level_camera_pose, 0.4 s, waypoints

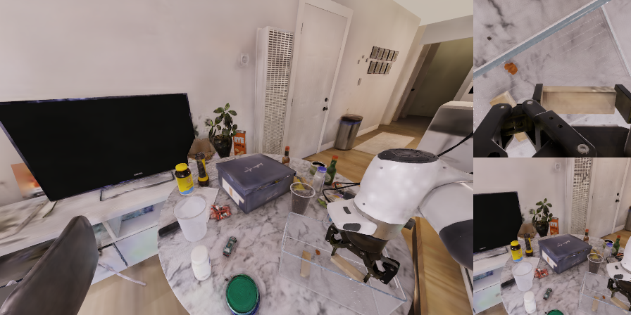R 301 464 236, 0 100 -1, 57 -1 -82, 75. Camera 527, -1 44 90, 100 3 0
R575616309500600499557499418075

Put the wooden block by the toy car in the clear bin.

R571627311499600499557500418035
